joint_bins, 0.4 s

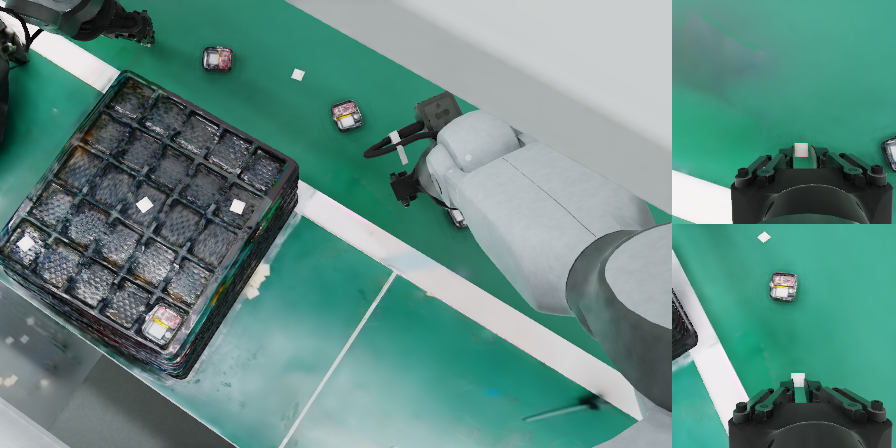R joints 28 63 -108 77 90 -21 -10, 541 -89 41, 17 31 -94, 87 -49 0, 14. L joints 155 48 -66 -75 -147 5 -23, 539 359 10, 36 7 -93, 32 -95 6, 22. Camera 165 -222 973, 28 18 -94, 55 -84 0

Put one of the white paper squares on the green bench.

136 102 116 184 109 134 154 39 128 128 128 128 128 128 128 66
